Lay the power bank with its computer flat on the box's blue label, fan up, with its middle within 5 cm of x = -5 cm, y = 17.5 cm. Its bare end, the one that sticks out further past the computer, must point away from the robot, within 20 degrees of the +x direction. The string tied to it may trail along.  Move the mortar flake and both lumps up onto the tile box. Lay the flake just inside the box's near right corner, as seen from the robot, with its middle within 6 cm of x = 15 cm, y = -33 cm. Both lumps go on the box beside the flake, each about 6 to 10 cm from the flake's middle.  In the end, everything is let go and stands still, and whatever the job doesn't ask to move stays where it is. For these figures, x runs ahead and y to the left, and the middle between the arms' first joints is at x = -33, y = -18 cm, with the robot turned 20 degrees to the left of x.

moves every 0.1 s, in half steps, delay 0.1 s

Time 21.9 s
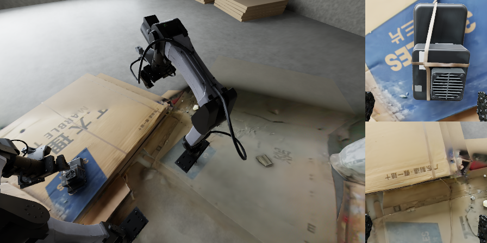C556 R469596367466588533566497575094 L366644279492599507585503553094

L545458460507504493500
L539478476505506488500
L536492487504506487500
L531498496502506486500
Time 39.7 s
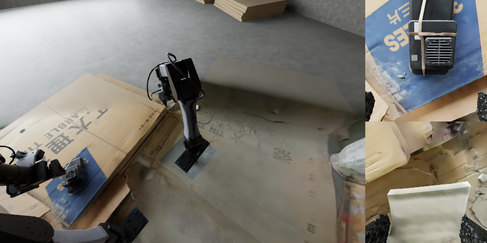C556 R474661392505600501579495561063 L371639274495599510586499552094

R412484498497480509490
R412484495496480507490
R421484494496482507490
R413486493496478507490
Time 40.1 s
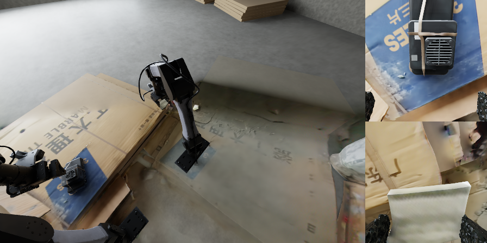C556 R464661392504600502573495569063 L371639274495599510586499552094

R412486489495478506490
R432486491495482506490
R434496488496482507490
R444504486495484506490
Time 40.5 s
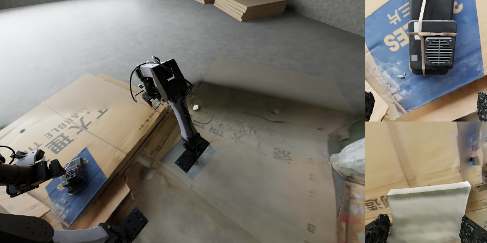C556 R453661391504600502566496575063 L371639274495599510586499552094

R452504490495486506490
R457514493496488507490
R470516494496492507490
R476518499497494509490
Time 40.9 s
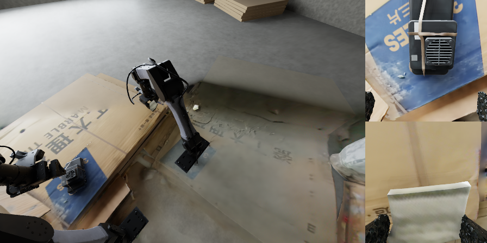C556 R450664390505600501563496578063 L371639274495599510586499552094

R476516499497496509490
R477518498497496509490
R480520495497496509490
R481524494497496509490
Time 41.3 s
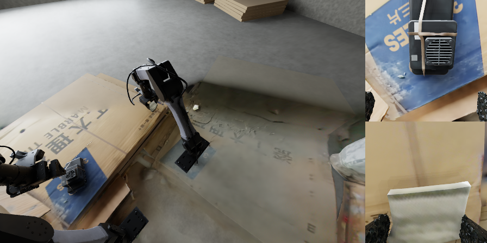C556 R450666391505600502562496578063 L371639274495599510586499552094

R481524494497496509490
R479522497497496509490
R477520498497496509490
R477516498497496509490
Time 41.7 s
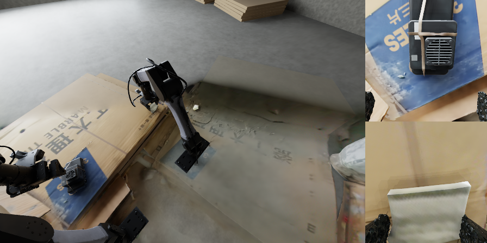C556 R450669391505600502562496578063 L371639274495599510586499552094

R480512495497496509490
R481506494497496509490
R481504494497496509490
R480502495497496509490
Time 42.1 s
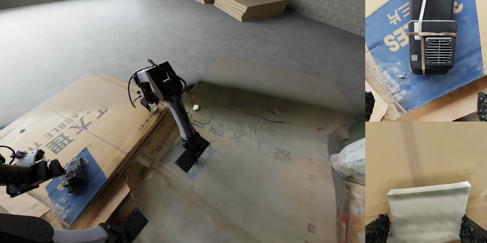C556 R450670391505600502562496578063 L371639274495599510586499552094

R480500495497496509490
R481502494496496507490
R484500493496498507490
R488500495
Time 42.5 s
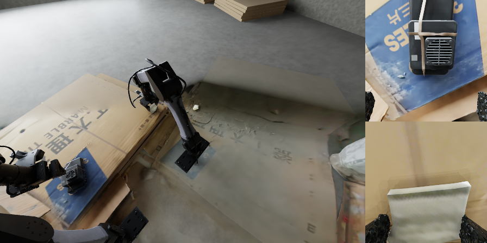C556 R449670391503600502561497579063 L371639274495599510586499552094

R493500499
R494500500
hold
hold
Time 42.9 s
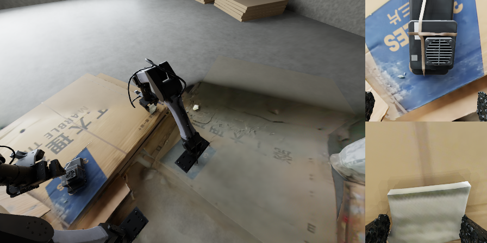C556 R448671390502600500561499579063 L371639274495599510586499552094

R500498503
R499496504
R499496504
R499496504
R499496504
R499496504
R500496503
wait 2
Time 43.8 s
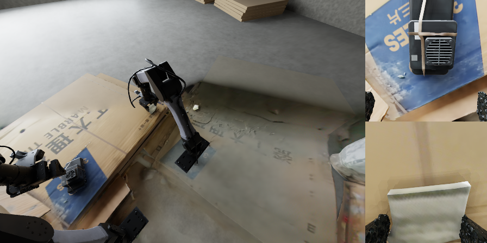C556 R447670390501600500561499579063 L371639274495599510586499552094

hold
R500498500501500499523
R500498500500500500523
R500498500500500500521
hold
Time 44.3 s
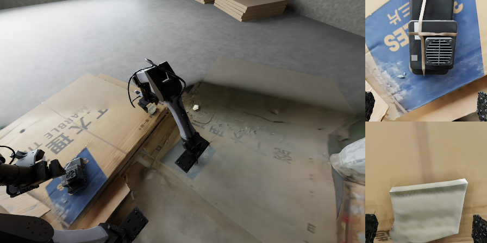C556 R447670390501600501561499579085 L371639274495599510586499552094

hold
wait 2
R501478499
R501456499
R516442501499506499500
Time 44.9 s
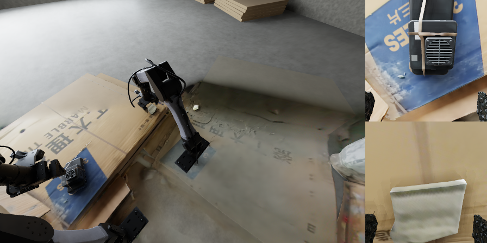C556 R447669391501600501561499579085 L371639274495599510586499552094

R535436500499512499500
R565452500499522499500
R585462505500530500500
R601474509500538500500
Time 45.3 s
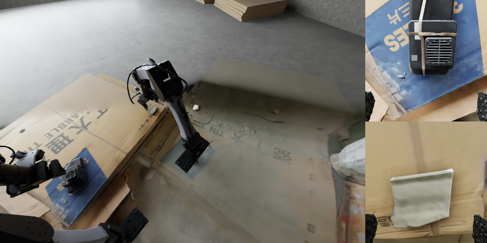C556 R452664392501600500566499575085 L371639274495599510586499552094

R602486508500540500500
R594494508500538500500
R588494511504538501500
R584492515506538503500
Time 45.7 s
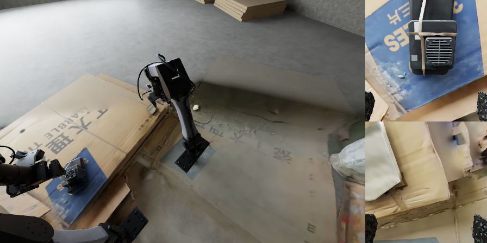C556 R467664394503600497579499562085 L371639274495599510586499552094

R586492517509538503500
R584500518509538503500
R584508515509538503500
R581518515507536501500
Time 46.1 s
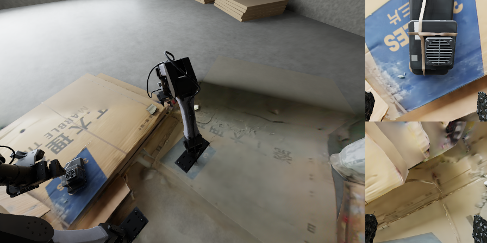C556 R481666396503600497589499546085 L371639274495599510586499552094

R578524516507536501500
R571532517509532503500
R567542516509532503500
R563548515507530501500
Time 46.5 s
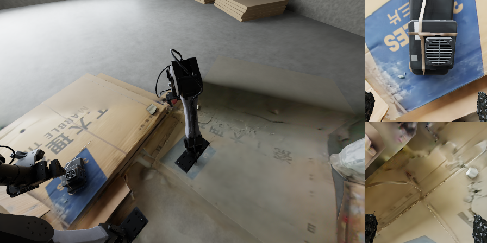C556 R493671398502600497595499531085 L371639274495599510586499552094

R556550514506526500500
R544548508503520500500
R537550502500518500500
R534546496500516500500
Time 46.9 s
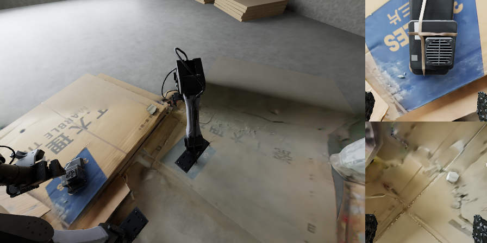C556 R500677401502600500598498520085 L371639274495599510586499552094

R531540496500516500500
R530536495499514499500
R524534495497512500500
R522532491497512500500
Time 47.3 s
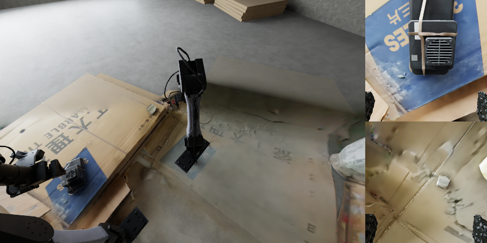C556 R503680402502600501599498516085 L371639274495599510586499552094

R522530491497512500500
R521530489497512500500
R522532488497512500500
R516528485496510499500
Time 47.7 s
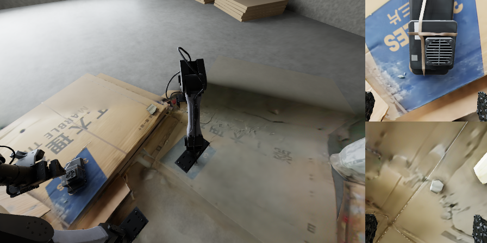C556 R505682403502600501599498513085 L371639274495599510586499552094

R514524485494508500500
R509520484497506500500
R509516487497506500500
R509516487497506500500
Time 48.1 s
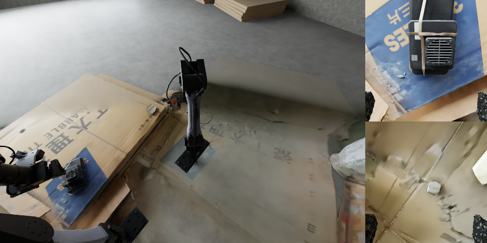C556 R506683403502600501599498512085 L371639274495599510586499552094

R508514486497506500500
R508512486497506500500
R504510490
R503504497
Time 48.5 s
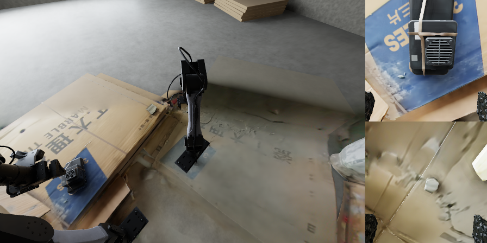C556 R507685401502600499599498510085 L371639274495599510586499552094

hold
hold
hold
hold
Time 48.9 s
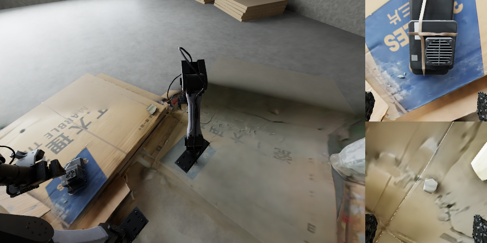C556 R507685402502600500600498509085 L371639274495599510586499552094

hold
R503514506497498500460
R508528512497498500460
R506524514500498500471
R504520523504498501491
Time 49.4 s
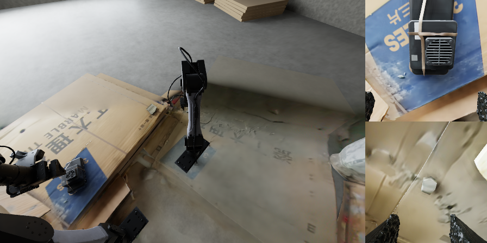C556 R508690400502600495600498508040 L371639274495599510586499552094

R501510531508496500495
R500514530508496500500
R501510525506496500500
R498506526507496501500
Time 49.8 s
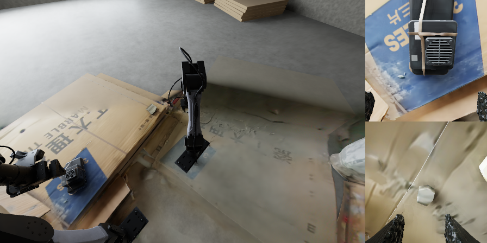C556 R508693401502600496600498508038 L371639274495599510586499552094

R499504524507496501500
R499506524507496501500
R499506521506496500500
R499508518506496500500
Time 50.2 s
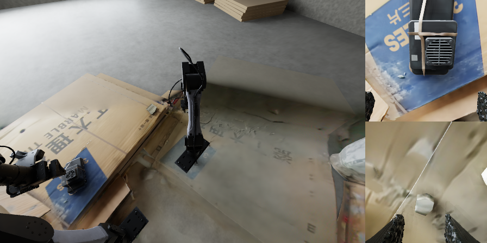C556 R509695401502600497600498508038 L371639274495599510586499552094

R499508518506496500500
R498502517506496500500
R498500514504496501500
R496496513
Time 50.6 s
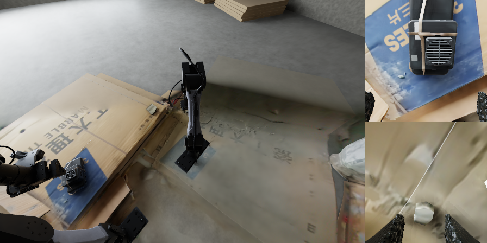C556 R509696402502600498600498508038 L371639274495599510586499552094

R498496511
R498496511
R499496510
R499496510
R498496511
R499496510
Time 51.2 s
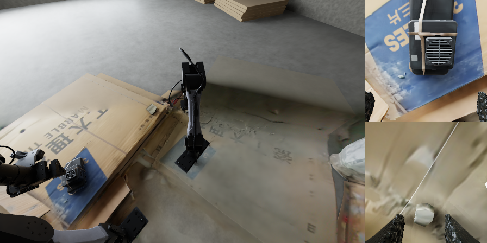C556 R508696402502600498600498509038 L371639274495599510586499552094

R499496510
R499498504
hold
hold
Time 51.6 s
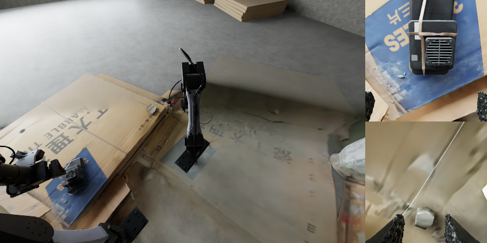C556 R508696404502600499600498509038 L371639274495599510586499552094

hold
R500500500500500500462
R500500500500500500462
R500500500500500500485
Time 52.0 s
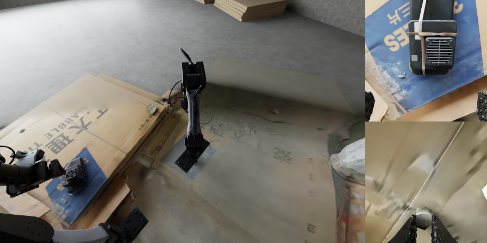C556 R508696404502600499600498509014 L371639274495599510586499552094

R500500500500500500486
R500500500500500500486
R500500500500500500486
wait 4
R497476497
R493454496500498500490
R477432490500492500490
R465408484501488499490
R450392483503482500490
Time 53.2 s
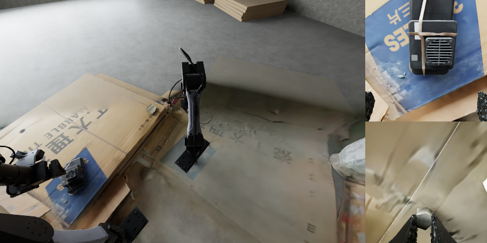C556 R507693402502600498599499511014 L371639274495599510586499552094

R440392477503480500490
R439400468500480500490
R442406462499480499490
R443408461499480499490
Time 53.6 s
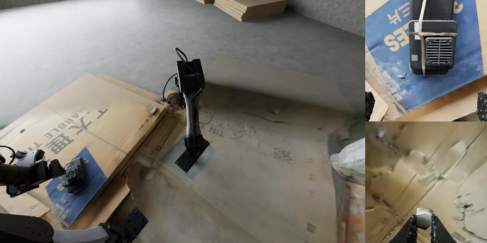C556 R496679399502600499597499523014 L371639274495599510586499552094

R444406464500480500490
R441410464500478500490
R438414461500478500490
R432428456500476500490
